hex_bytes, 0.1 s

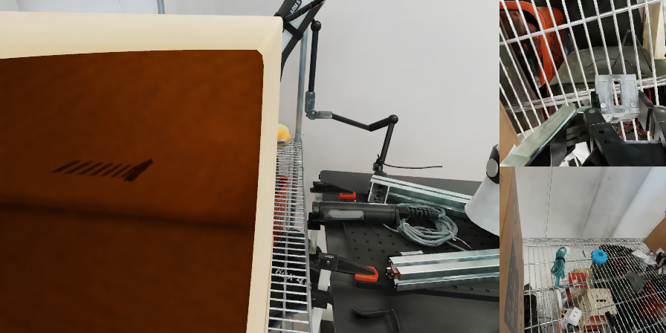R -71 383 800, 0 99 11, -35 11 -93, 40. Camera 482, 0 45 89, 100 0 0

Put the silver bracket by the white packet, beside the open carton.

7D377485E80B7F8818FFF
